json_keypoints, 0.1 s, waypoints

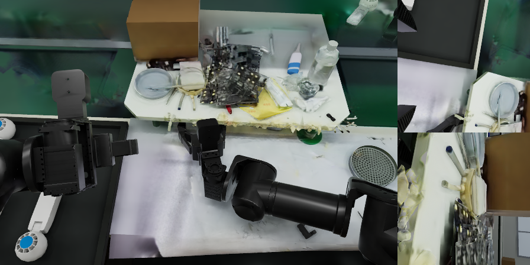R 637 -135 25, 95 -18 -24, -18 -98 1, 78. L 516 114 192, 51 -14 -85, -25 -97 1, 94. Camera 153 51 743, 51 -20 -84, -36 -93 0
{"right": {"points": [522.3, -113.9, 54.3, 645.6, -86.8, 24.9, 627.9, -183.3, 25.6]}, "left": {"points": [455.2, 131.0, 293.3, 502.2, 59.0, 191.9, 530.8, 169.8, 191.1]}}

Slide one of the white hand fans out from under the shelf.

{"right": {"points": [529.5, -114.1, 53.4, 652.8, -86.4, 24.3, 635.3, -183.3, 24.8]}, "left": {"points": [460.3, 125.5, 293.9, 504.3, 55.0, 190.2, 533.0, 165.8, 190.1]}}
